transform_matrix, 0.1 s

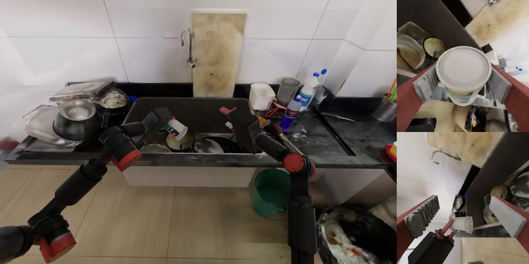R 617 -106 260, 86 47 -19, -1 -36 -93, 70. L 641 128 215, 79 -31 -52, 17 -71 69, 55. Base. Head 0 44. Camera 105 0 671, 72 0 -69, 0 -100 0
right matrix: 0.507 -0.008 0.862 0.617 -0.805 -0.363 0.470 -0.106 0.309 -0.932 -0.190 0.260; gripper: 0.070
left matrix: 0.585 0.174 0.792 0.641 0.635 -0.707 -0.313 0.128 0.505 0.686 -0.524 0.215; gripper: 0.055
base: 0.000 0.000 0.000
head: 0.000 0.767

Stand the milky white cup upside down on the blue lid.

right matrix: 0.455 0.101 0.885 0.618 -0.771 -0.453 0.448 -0.107 0.446 -0.886 -0.128 0.262
left matrix: 0.583 0.091 0.807 0.635 0.479 -0.841 -0.251 0.166 0.656 0.533 -0.534 0.213; gripper: 0.049
